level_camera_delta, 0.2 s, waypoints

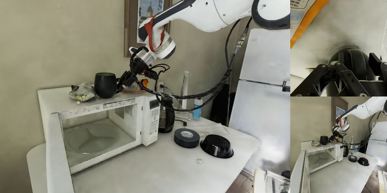R -118 182 717, -62 74 -26, 37 -1 -93, 47. Camera 534, 1 29 96, 100 -5 0

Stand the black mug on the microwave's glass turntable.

R497499502502502500460
